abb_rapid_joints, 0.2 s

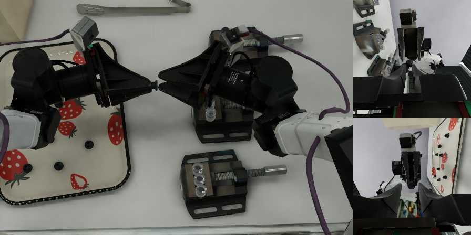R joints 25 107 44 62 -41 90, 338 10 175, 40 92 -3, -4 -1 -100, 40. L joints -14 106 42 62 59 -89, 331 51 172, 28 -96 -2, 3 -1 100, 10. Camera -5 5 857, 37 -2 -93, -1 -100 2
T_ROB_R: MoveAbsJ [25.5,107.0,43.5,62.2,-40.7,90.4], vmax, fine, tool0;
T_ROB_R: g_MoveTo 39.6;
T_ROB_L: MoveAbsJ [-14.4,106.1,41.6,61.7,59.5,-88.8], vmax, fine, tool0;
T_ROB_L: g_MoveTo 10.4;

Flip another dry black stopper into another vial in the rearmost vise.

T_ROB_R: MoveAbsJ [26.5,106.6,41.9,64.0,-38.8,90.2], vmax, fine, tool0;
T_ROB_R: g_MoveTo 39.8;
T_ROB_L: MoveAbsJ [-14.6,106.0,41.6,62.4,59.6,-88.9], vmax, fine, tool0;
T_ROB_L: g_MoveTo 0.0;
